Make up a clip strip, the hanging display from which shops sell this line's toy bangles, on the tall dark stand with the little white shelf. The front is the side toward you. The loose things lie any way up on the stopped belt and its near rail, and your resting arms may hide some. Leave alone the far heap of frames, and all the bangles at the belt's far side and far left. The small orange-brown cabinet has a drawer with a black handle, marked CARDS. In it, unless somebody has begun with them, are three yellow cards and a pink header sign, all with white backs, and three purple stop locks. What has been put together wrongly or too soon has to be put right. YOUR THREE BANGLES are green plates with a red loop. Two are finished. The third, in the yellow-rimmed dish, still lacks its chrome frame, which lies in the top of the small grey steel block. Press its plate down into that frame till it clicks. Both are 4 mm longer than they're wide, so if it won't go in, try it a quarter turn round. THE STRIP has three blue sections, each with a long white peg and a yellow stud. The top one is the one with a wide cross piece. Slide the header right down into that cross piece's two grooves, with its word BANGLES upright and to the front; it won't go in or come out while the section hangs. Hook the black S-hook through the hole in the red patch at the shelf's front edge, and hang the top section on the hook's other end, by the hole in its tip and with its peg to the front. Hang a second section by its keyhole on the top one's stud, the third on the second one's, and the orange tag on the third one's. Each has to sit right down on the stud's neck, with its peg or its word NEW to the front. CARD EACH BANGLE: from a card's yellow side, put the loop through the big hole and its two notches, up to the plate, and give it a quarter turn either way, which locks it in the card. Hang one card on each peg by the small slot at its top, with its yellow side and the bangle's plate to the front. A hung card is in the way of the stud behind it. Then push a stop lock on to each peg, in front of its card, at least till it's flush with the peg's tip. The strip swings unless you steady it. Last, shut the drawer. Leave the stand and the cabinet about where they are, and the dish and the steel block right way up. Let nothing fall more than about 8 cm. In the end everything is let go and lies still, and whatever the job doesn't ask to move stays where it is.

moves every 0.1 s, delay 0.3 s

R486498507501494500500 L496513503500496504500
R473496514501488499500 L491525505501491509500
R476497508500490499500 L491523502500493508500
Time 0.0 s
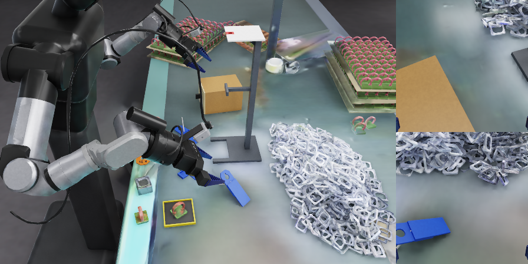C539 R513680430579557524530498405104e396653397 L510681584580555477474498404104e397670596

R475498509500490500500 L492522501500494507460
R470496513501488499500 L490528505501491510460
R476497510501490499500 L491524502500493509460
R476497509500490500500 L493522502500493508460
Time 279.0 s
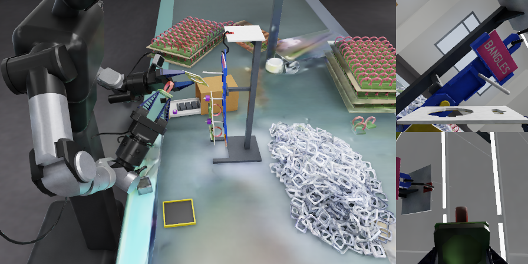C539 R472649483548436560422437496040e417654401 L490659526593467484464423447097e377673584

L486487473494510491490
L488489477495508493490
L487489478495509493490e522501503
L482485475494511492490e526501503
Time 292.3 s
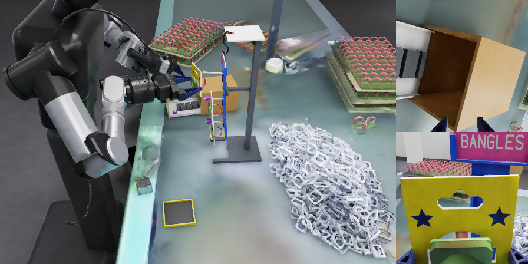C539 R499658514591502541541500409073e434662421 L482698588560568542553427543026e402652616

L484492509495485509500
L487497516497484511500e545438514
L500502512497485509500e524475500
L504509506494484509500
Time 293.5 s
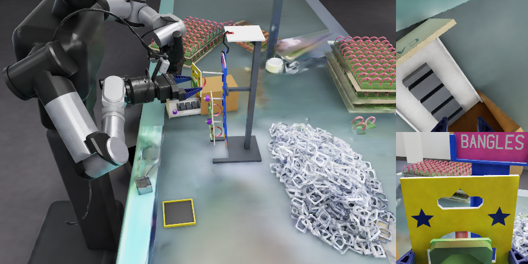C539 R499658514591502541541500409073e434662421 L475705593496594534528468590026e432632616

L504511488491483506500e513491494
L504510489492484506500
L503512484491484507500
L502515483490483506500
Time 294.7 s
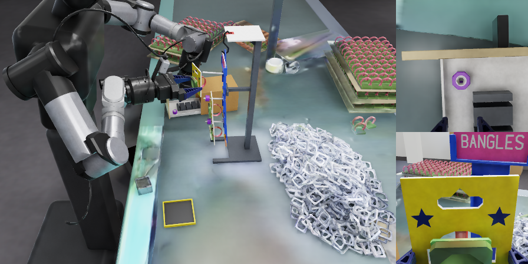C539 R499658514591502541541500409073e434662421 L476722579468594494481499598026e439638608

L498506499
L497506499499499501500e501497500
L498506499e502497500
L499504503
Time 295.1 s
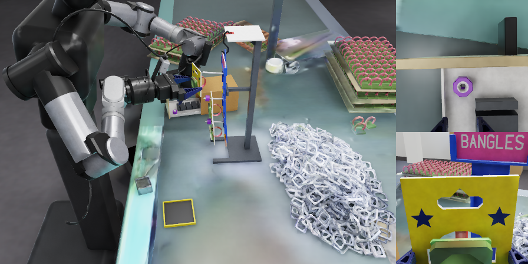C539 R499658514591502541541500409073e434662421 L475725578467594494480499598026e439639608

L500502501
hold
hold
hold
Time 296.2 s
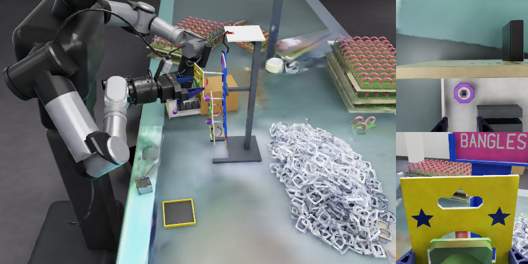C539 R502658514591502541541500409073e435661422 L474727578466594493480500598026e439639608

R508501501500503500490
R507501501500502500490
R507501501501503500490
R507501501
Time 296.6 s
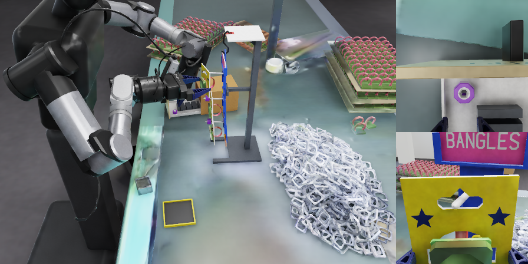C539 R507659514593502536536500407073e437662425 L474727578466594493480500598026e439639608

R506501500500502500490
R504500501
R503502502500501500490
R503505501500502500490
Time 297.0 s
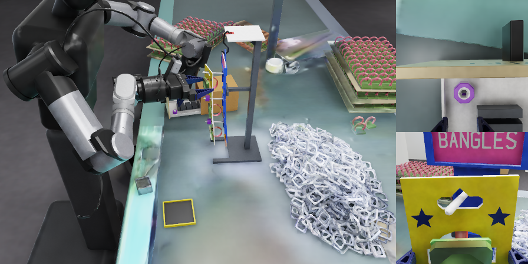C539 R510660514594502533533500405073e437662427 L474727578466594493480500598026e439639608

R502504501
R500503501
hold
hold
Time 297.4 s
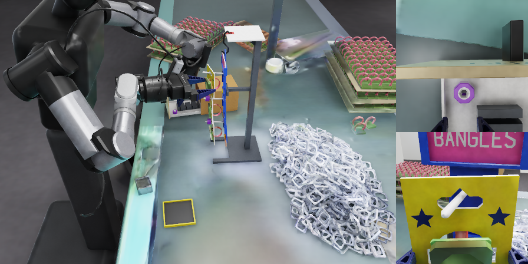C539 R511660514595502531531500405073e438663429 L474727578466594493480500598026e439639608

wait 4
R500500500501500500514
R500500500501500500512
R500500500500500500508
hold
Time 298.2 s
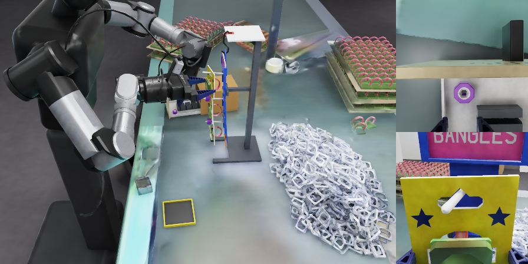C539 R511661514595502531531501405076e437663429 L474727578466594493480500598026e439639608

hold
hold
hold
hold
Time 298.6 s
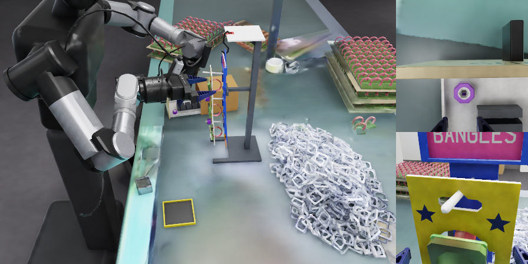C539 R511661514595502531531501405084e437663429 L474727578466594493480500598026e439639608

hold
hold
hold
hold
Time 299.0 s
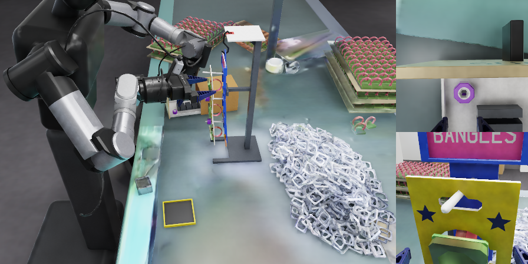C539 R511661514595502531531501405084e437663429 L474727578466594493480500598026e439639608

hold
hold
hold
hold
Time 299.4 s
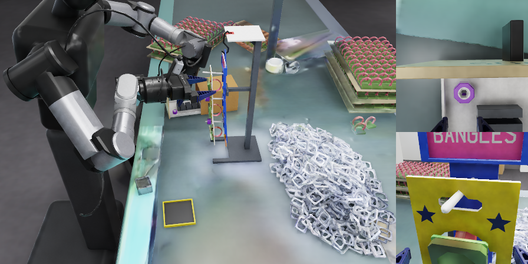C539 R511661514595502531531501405084e437663429 L474727578466594493480500598026e439639607

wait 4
L497507500
L494513499
L492515500
L495510500
L496508500
L497507500
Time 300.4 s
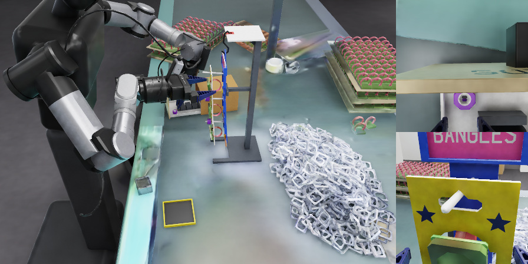C539 R511661514595502531531501405084e437663429 L473731577467594493480500598026e438640607

L496507500
L498504500
L498504500
L498505500
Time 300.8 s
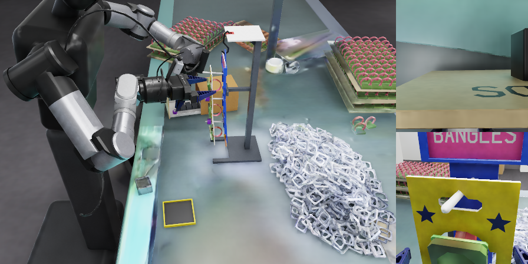C539 R511661514595502531531501405084e437663429 L472734577467594493479500598026e438642607

L497506500
L497505500
L498503500500499500482
L499501501500499500482
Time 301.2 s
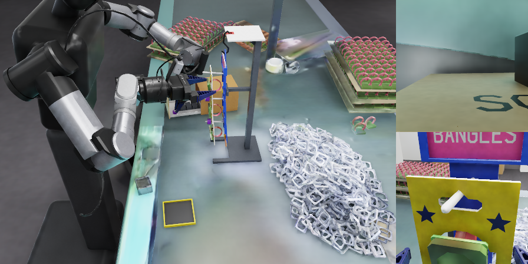C539 R511661514595502531531501405084e437663429 L471736577467594493479500598026e438642607

L499500501500500500489
L499501501500500500489
L499501501500500500489
hold
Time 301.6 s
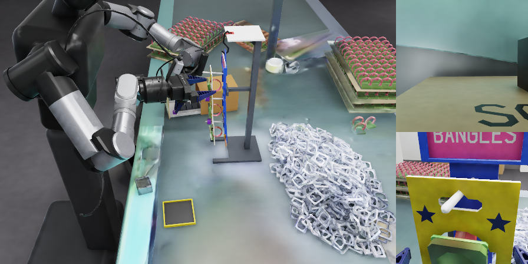C539 R511661514595502531531501405084e436664428 L471736577467594493479500598020e437642608

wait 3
R486500496 L500486501
R473499491 L500471500
R468501488499498500500 L505466496495494496490
R470500486498497499500 L507469493491490493490
R486500485495496495500 L507473494490488492490
R500500485493493492500 L508475491489488491490
R504498484491492490500 L507476491489488491490
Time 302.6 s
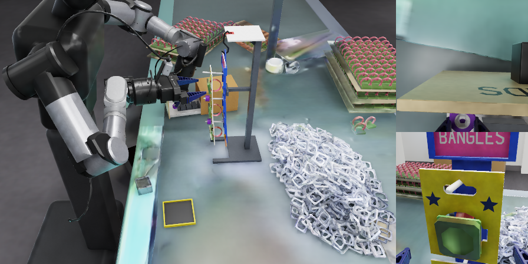C539 R500660510595501533533499405084e432663422 L472725576472595484471507595020e433637613

R502496484490491488500 L506476490489488492490
R503496487490490488500 L506476488489487492490e474491514
R506498487489490488500 L507476488489487492490e473491513
R508497489489490487460 L506475486489488492490
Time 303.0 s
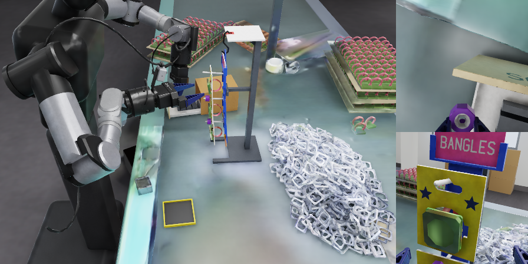C539 R500658504589491544542483411084e430655410 L475714572489593465456527586020e423631621

R508498490489491488460 L506476486489488492490
R508498491489491488460 L506476484489488492490
R508498491489490488465 L506476484489487492490
R509498492489490488478 L505476483489488492490
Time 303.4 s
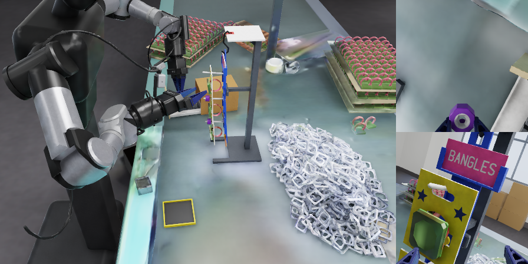C539 R502656500579483559550462422051e430644399 L479704566509586450446547570020e412626626

R509498493489491487492 L504477483489488492490
R509498494489491487500 L505476481489488492490e496461504
R509499494489491488500 L505476481489488492490e510446501
R509498495489491488500 L503479482490488493490
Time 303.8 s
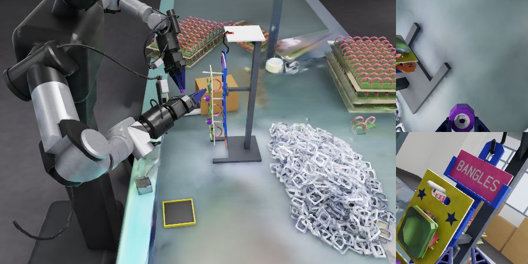C539 R505654498565478573551442437017e432635395 L483694559531574440441564549020e406617629

R509498496490491488500 L502479480490489493490
R510497497490491488500 L504478479490488493490
R510497497489491487500 L505477478490487493490
R510496498489491487500 L507476478489485492490
